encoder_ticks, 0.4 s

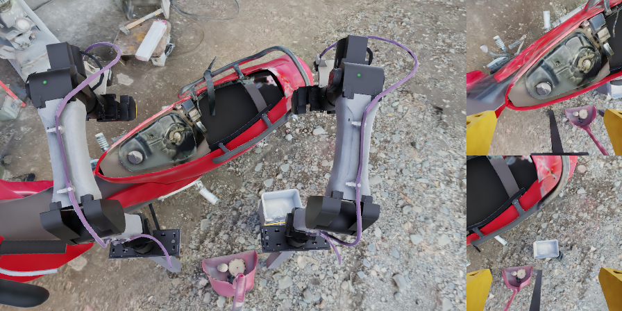R joints -12 77 98 -83 -6 -12, 277 -269 899, 48 1 -88, 3 -100 0, 93. L joints 12 78 97 -83 6 11, 276 275 889, 45 -1 -89, 0 -100 2, 93. Camera -187 -20 1496, 47 -3 -88, -4 -100 1
1913,2921,3159,1107,1977,1916,93,2189,2935,3150,1102,2120,2174,93

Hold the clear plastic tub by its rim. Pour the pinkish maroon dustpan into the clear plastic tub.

1887,2934,3139,1110,1967,1892,78,2095,2871,3054,1122,2089,2145,80
